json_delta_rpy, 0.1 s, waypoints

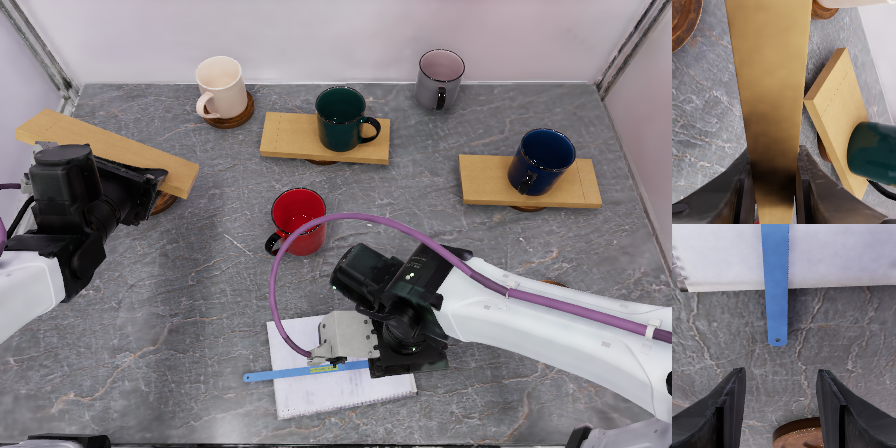R 168 -126 59, 0 -2 -100, 99 11 0, 36. L 408 276 137, 86 6 -51, 49 -43 76, 16. Camera 1 -5 718, 49 0 -87, 0 -100 -1

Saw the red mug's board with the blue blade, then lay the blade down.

{"right": {"position": {"x": -0.1, "y": -0.2, "z": -0.5}, "rotation": {"roll": 0.4, "pitch": 0.1, "yaw": 0.3}}, "left": {"position": {"x": 49.1, "y": 7.0, "z": 20.2}, "rotation": {"roll": -21.2, "pitch": -11.6, "yaw": 10.7}, "grip": 0.00}}
